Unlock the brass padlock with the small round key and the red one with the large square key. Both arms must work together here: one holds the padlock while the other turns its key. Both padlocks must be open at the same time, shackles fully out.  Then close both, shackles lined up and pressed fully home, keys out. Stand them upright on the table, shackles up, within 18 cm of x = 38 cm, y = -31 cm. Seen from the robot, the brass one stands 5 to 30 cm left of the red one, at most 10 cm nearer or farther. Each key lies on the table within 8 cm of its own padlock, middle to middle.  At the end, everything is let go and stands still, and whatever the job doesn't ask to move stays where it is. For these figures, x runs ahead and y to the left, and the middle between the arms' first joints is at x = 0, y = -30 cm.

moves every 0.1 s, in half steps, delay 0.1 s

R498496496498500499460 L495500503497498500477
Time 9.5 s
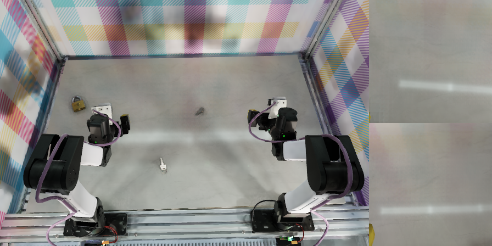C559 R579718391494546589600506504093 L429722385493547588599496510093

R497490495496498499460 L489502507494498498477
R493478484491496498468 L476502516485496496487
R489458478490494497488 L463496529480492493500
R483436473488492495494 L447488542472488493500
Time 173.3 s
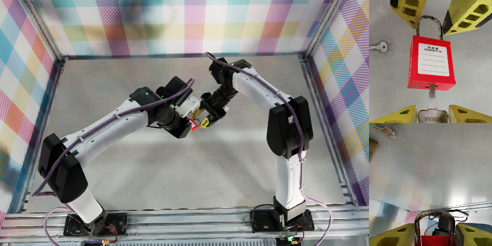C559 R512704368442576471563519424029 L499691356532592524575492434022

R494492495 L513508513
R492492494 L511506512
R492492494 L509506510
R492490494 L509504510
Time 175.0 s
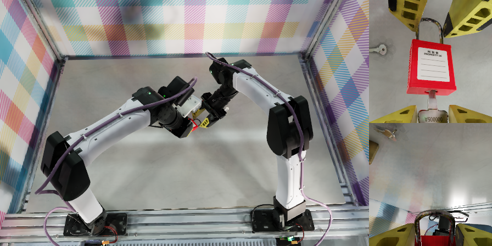C559 R512704368442576471562519424029 L500693357532592524574492434022

R497494497 L503502505
R498496496 L503502505
R498496496 L505502504
R500496497 L505502504
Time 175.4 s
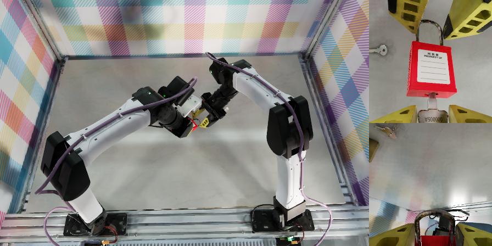C559 R512704368441575471562519424029 L500692357532592525574492434022

L505502504
L505502504
L506502502
L506502502
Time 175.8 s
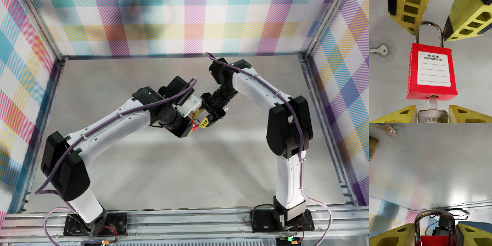C559 R511704368440575471562520424029 L500692357532592525574492434022

L506502502
L505502504
R506502502 L504502501
R506502502 L504502501
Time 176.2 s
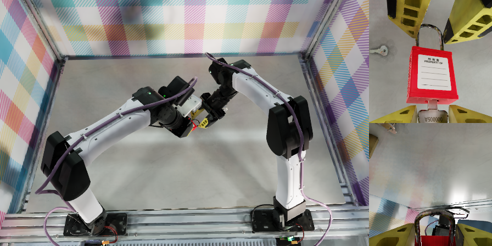C559 R511704367440574470562520424029 L500693357532592525574492434022

R506502502 L504502501
R506502502 L504500501
R504502501 L506502502
R504502501 L507504504
R504500501 L507504504
L507502504
L506500502
L505500504
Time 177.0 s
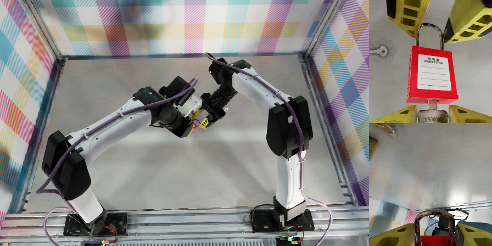C559 R511704368441575471562519424029 L501693357532592525574492434022

L505500504
L503500503
L504500501
L504500501
L506498502
L504498501
L504498501
L503498503
L503500503
L503500503506506502490
L505500504511512509490
L503502505515516513490
L503502505520518517490
L503502505525522523490
